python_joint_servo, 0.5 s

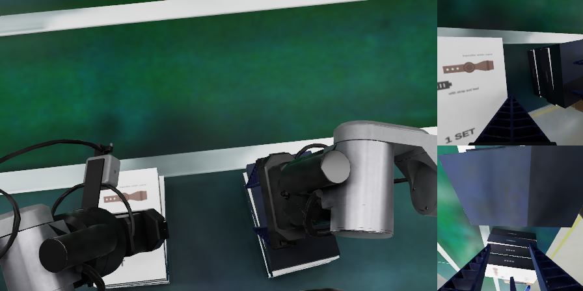R joints -57 -55 43 -131 -73 84 76, 292 -56 172, 11 28 -95, -99 -6 -13, 62. L joints -43 72 -40 -144 65 69 11, 284 94 171, 28 -41 -87, -6 -91 41, 0. Camera 139 16 1079, 27 -3 -96, -11 -99 0
right.servo_j([-0.989, -0.966, 0.749, -2.290, -1.282, 1.472, 1.318])
right.gripper.move(0.062)
left.servo_j([-0.749, 1.251, -0.696, -2.517, 1.142, 1.212, 0.189])
left.gripper.move(0.000)

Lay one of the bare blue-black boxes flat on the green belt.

right.servo_j([-0.818, -1.217, 0.619, -2.288, -1.433, 1.364, 1.038])
right.gripper.move(0.067)
left.servo_j([-0.915, 0.882, -0.839, -2.482, 0.941, 1.483, -0.049])
